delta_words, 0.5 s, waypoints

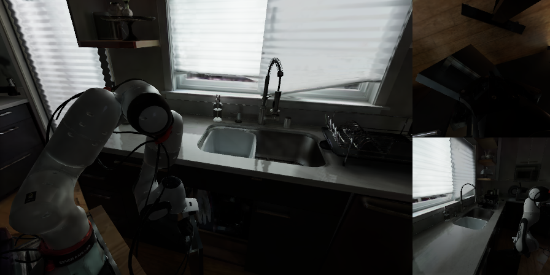R -114 820 617, 4 99 10, -84 -2 54, 0. Camera 568, 0 46 89, 100 0 0

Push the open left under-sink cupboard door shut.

R right 89 down 3 away 23 tipaway 5 ccw 1 close 1
